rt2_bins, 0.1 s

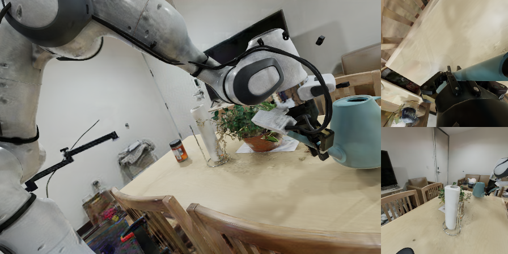R 638 -277 112, 14 -5 -99, 44 90 1, 23. Camera 163 -541 429, 47 85 -22, 76 -52 -39

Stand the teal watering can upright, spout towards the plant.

0 128 138 128 127 128 107 254
